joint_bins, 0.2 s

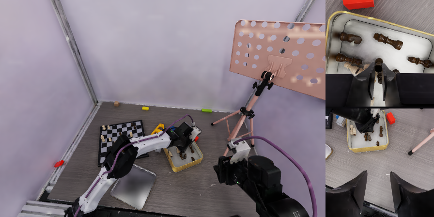R joints 18 35 59 -55 -2 -1, 183 -239 266, 80 29 -52, 34 -94 0, 45. L joints -49 135 110 -27 0 0, 382 -129 43, 40 -47 -79, -75 -66 1, 12. Camera -89 -22 828, 71 5 -71, 9 -100 3

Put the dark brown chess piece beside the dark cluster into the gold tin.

128 128 128 128 128 128 134 128 128 128 128 128 128 0
